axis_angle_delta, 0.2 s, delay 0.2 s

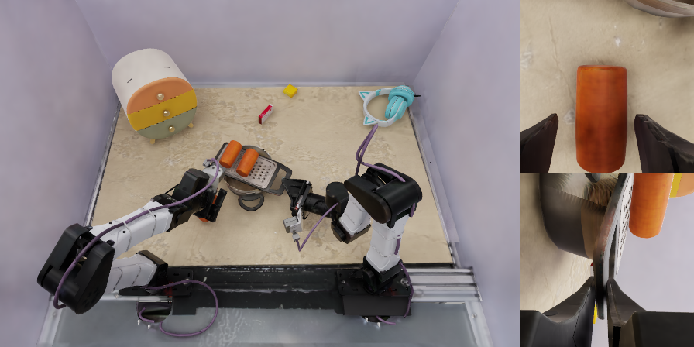R 285 -61 79, 40 89 -22, 9 20 98, 9. L 228 176 40, 54 -25 -80, -44 -90 -1, 64. Camera -161 18 974, 47 0 -88, 0 -100 0

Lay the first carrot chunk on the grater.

right position: 0.0 0.0 0.0; gripper: 0.0
left position: 0.4 -0.1 -1.1; rotation: -0.52 -0.78 0.35 1.0; gripper: 6.4
